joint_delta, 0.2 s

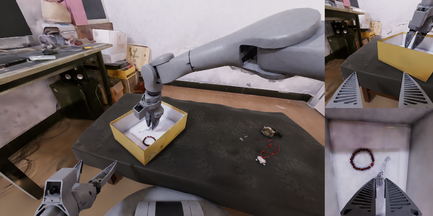R joints 56 -5 -120 -78 25 -17 56, 563 83 44, 19 9 -98, 66 73 19, 24. L joints 127 -17 -7 -162 6 17 -19, 323 265 74, 91 1 -41, 0 -100 -2, 119. Base. Camera 42 24 538, 81 0 -58, 0 -100 0

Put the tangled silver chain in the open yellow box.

R494502500505499500501496 L500500500500500500500499 B500500500
